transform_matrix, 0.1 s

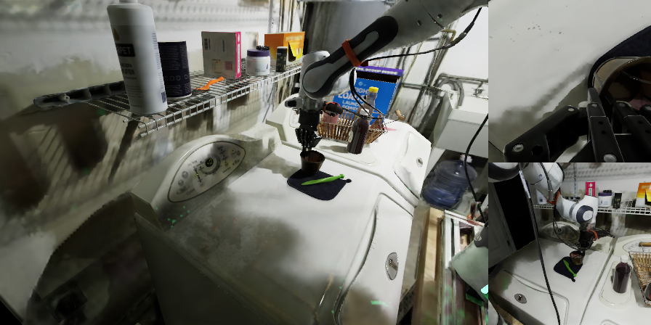R 552 -116 70, -12 8 -99, -85 50 15, 5. Camera 287 661 505, 49 -69 -53, -80 -59 3
matrix: -0.511 -0.850 -0.124 0.552 -0.859 0.504 0.083 -0.116 -0.008 0.149 -0.989 0.070; gripper: 0.005

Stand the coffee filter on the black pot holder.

matrix: -0.517 -0.849 -0.107 0.548 -0.856 0.513 0.068 -0.110 -0.003 0.127 -0.992 0.061; gripper: 0.000
